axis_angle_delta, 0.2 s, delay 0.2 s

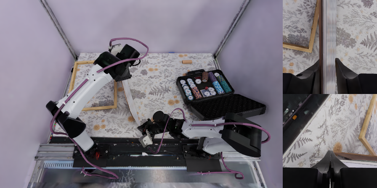R 114 38 71, -6 86 -50, 57 44 69, 0. L 328 121 275, 65 17 -74, 28 -96 3, 23. Camera -121 11 854, 51 2 -86, 0 -100 -2

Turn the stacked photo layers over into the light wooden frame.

right position: 3.4 1.3 0.8; rotation: 0.55 -0.79 0.28 2.0
left position: -0.1 -1.7 0.5; rotation: -0.52 -0.80 -0.28 5.5; gripper: 2.3
